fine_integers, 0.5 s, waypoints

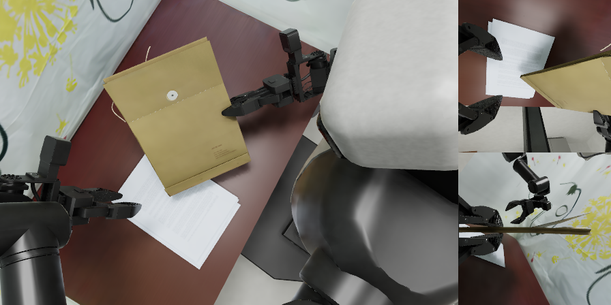R 303 -19 183, 52 85 1, 54 -33 -77, 11. L 354 286 180, -43 -40 -81, -83 -19 53, 70. Camera 158 168 920, 10 -14 -98, -81 -59 0
30272,-1867,18340,-16458,-1116,-9636,1121,35422,28632,17969,20416,-14849,-1543,6993

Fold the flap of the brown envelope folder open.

27058,1501,12724,-15731,1952,-3799,0,39436,22743,16724,19021,-19496,2004,6995
